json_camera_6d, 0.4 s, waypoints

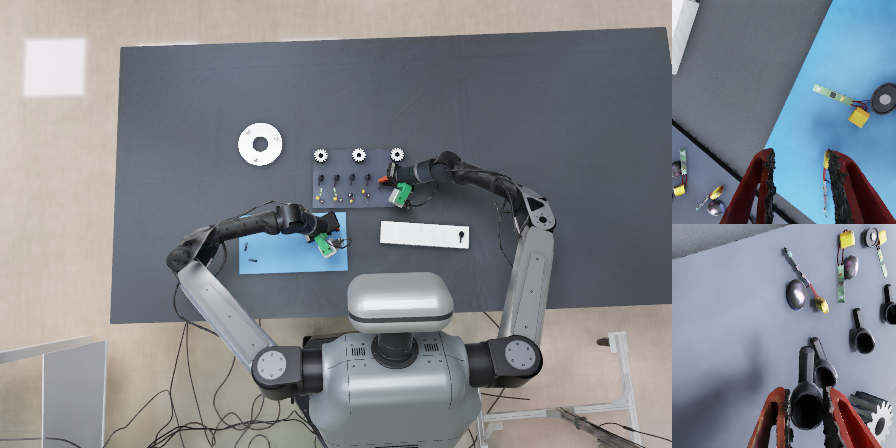R 146 -131 1463, -65 12 75, -73 -36 -58, 13. L -9 18 1435, 46 14 87, -81 46 36, 24. Camera 1482, 0 -13 -99
{"right": {"position": [0.146, -0.131, 1.463], "rotation": [-0.199, 0.924, -0.326, -0.729, -0.362, -0.581], "gripper": 0.013}, "left": {"position": [-0.009, 0.018, 1.435], "rotation": [0.355, 0.876, -0.327, -0.811, 0.463, 0.358], "gripper": 0.024}}

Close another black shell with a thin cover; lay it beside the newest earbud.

{"right": {"position": [0.143, -0.138, 1.466], "rotation": [-0.128, 0.961, -0.244, -0.789, -0.248, -0.563], "gripper": 0.000}, "left": {"position": [-0.010, 0.026, 1.438], "rotation": [0.207, 0.950, -0.236, -0.922, 0.270, 0.276], "gripper": 0.025}}
